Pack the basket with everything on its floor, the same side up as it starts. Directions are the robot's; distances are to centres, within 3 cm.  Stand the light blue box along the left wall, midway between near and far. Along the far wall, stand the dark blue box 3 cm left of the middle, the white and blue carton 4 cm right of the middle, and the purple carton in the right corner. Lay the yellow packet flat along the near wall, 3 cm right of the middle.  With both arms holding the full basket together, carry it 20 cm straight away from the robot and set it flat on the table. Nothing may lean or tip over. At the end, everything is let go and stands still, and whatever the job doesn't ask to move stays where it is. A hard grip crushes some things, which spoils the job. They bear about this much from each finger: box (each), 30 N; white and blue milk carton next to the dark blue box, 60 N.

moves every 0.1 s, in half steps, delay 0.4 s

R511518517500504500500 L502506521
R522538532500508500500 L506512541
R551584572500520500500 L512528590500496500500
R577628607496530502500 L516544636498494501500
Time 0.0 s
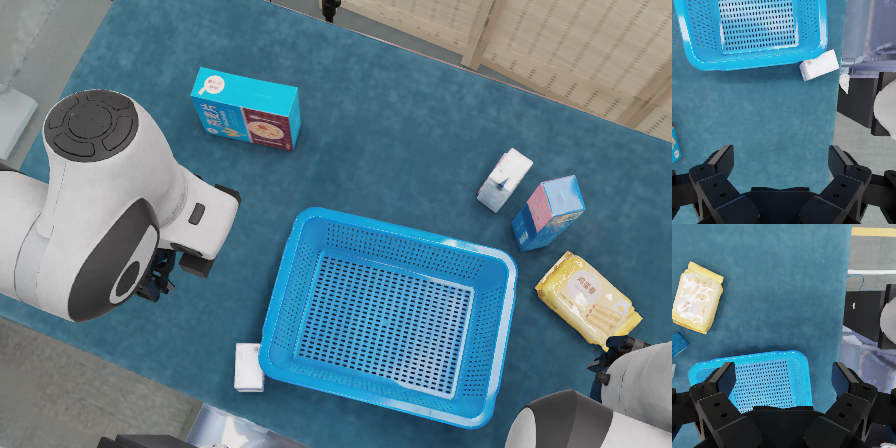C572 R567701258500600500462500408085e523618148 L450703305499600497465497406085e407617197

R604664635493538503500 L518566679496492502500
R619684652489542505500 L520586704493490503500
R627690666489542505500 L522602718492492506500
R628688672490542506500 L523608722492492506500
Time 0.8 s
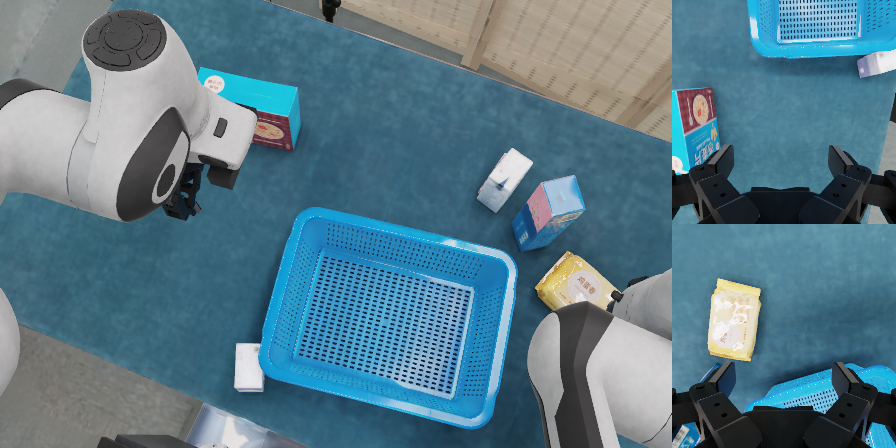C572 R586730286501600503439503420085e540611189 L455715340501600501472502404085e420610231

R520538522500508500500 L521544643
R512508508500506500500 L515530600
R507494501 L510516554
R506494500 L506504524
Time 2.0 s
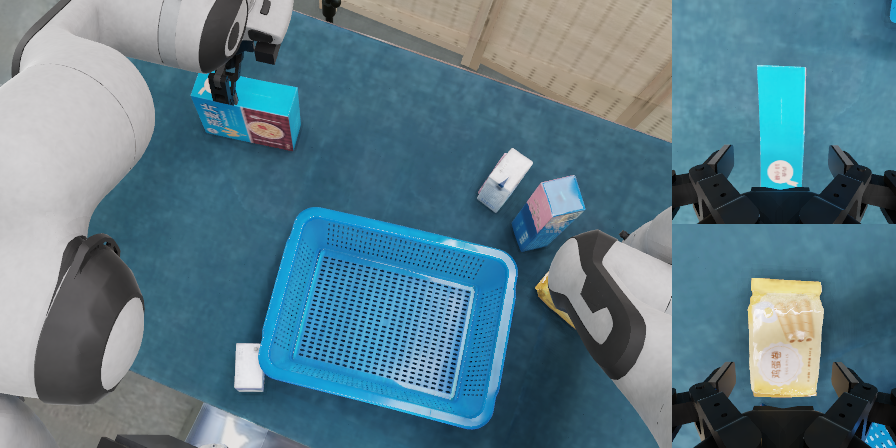C572 R598754303500600500429500429085e555621220 L460731382499600501477501403085e434623273

L503504503
L503504501
hold
hold
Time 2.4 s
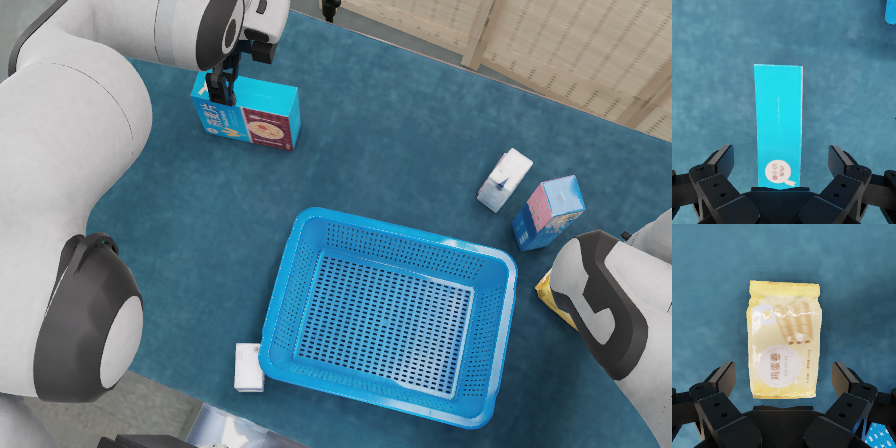C572 R598754302500600499429500430085e555620219 L460731381500600500476500403085e434623273

hold
hold
hold
R498520501
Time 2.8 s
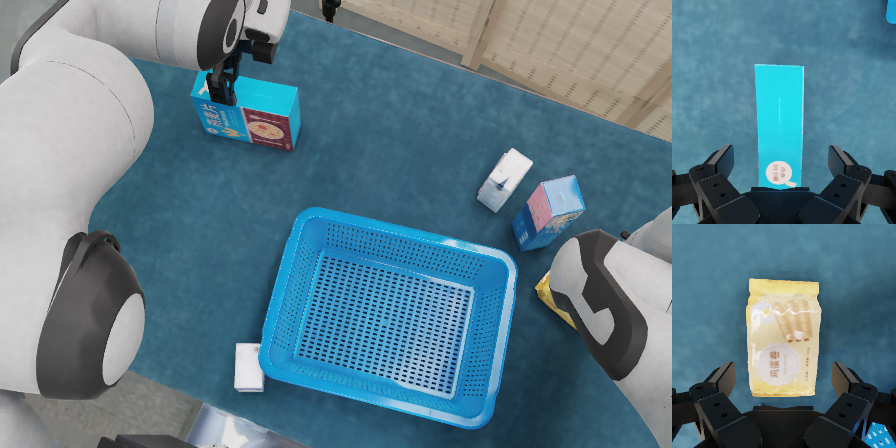C572 R598754302500600499429499430085e555620219 L460731382499600500476500403085e434624274

R498536501
R499574503
R502610504
R502620506
R503616507
R504586509
R507556512
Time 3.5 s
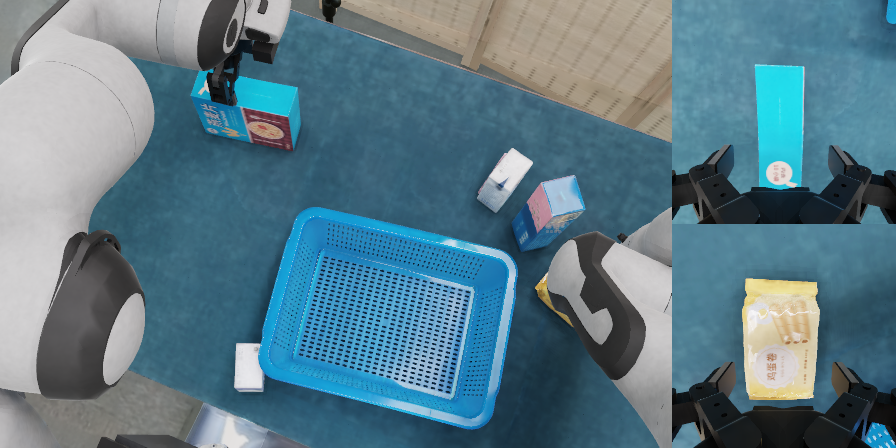C572 R597758302499600499429499429085e557622222 L460731382499600500476500403085e434624274

R503536507
R504524509
R507516512
R507514512
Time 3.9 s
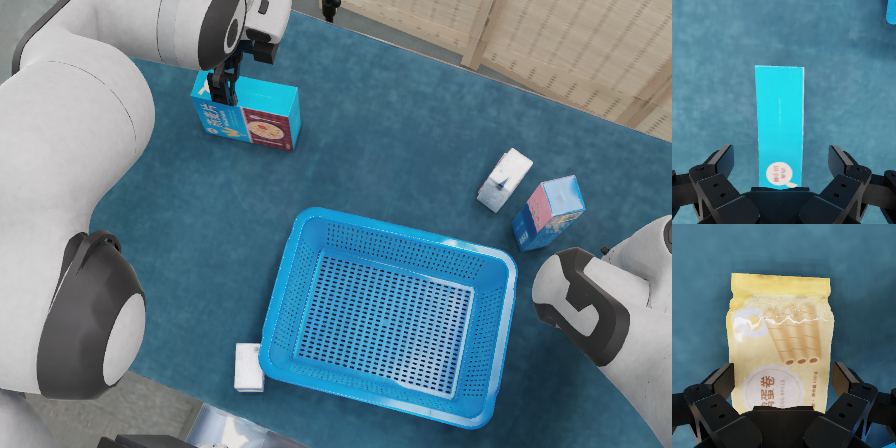C572 R597770302500600499429499430085e560627227 L460731382499600500476500403085e434624274

R507514512
R507514512
R507514512504502498460
R506514510502502499460
R505508507502500499460
R503504503500500500468
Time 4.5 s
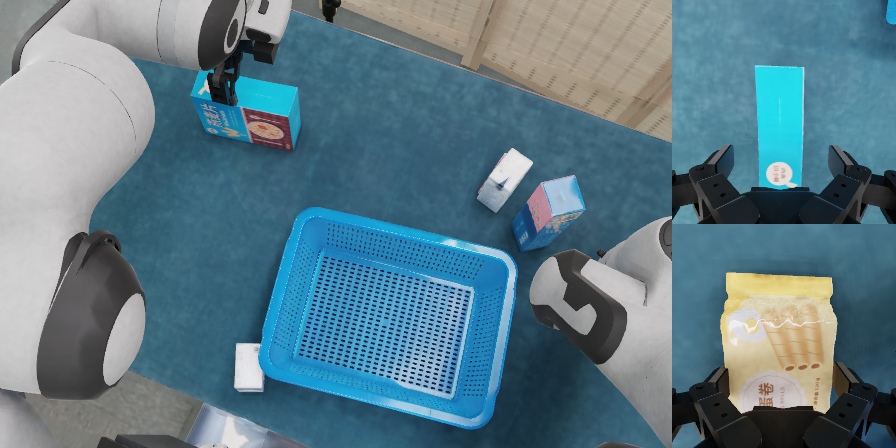C572 R597772301499600499429499429085e560628229 L460731382499600500476500403085e434624274

R500476500500500500472
R500448500500500500472
R500398500500500500472
R498352494
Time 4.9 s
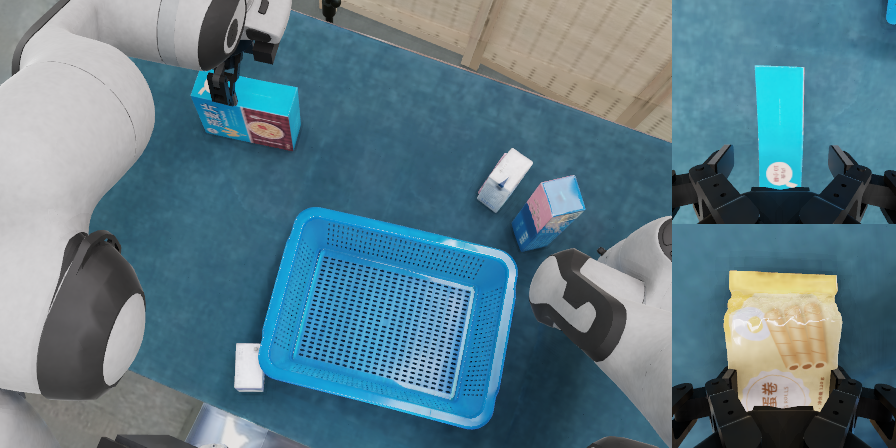C572 R598773303500600500429500430068e561629229 L460731382499600500476500403085e434624274

R495312489
R493292483
R491290478
R487298475
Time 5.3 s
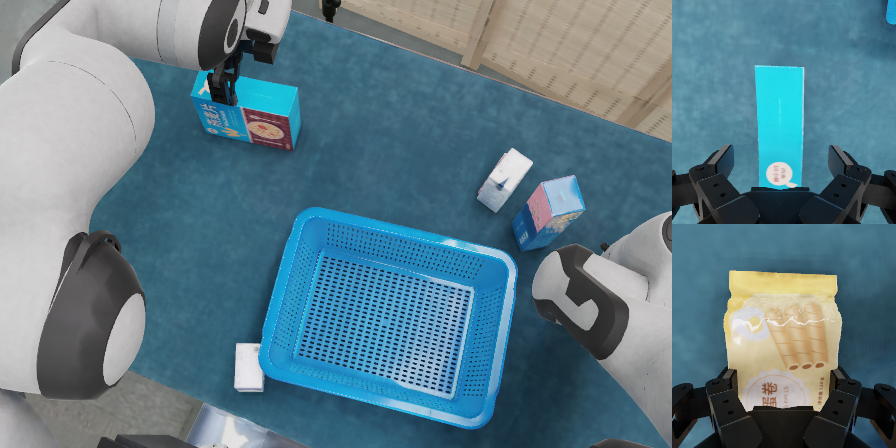C572 R598769304500600500429500430068e560627228 L460731382499600500476500403085e434624274

R487310473
R485320474
R458354468498494501490
R433384463498488501490
